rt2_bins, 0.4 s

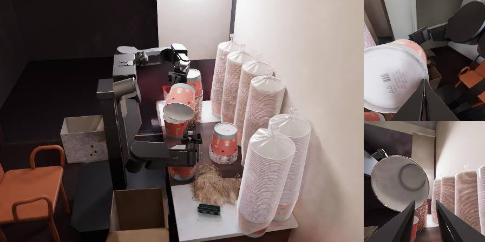R 310 -301 348, 17 83 54, 97 -22 4, 38. L 240 -85 438, -41 -88 -26, -91 40 6, 1. Camera 80 -1607 1277, 11 82 -56, 99 -13 0

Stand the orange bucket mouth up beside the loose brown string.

0 129 128 128 131 127 128 158 126 129 128 127 128 127 255
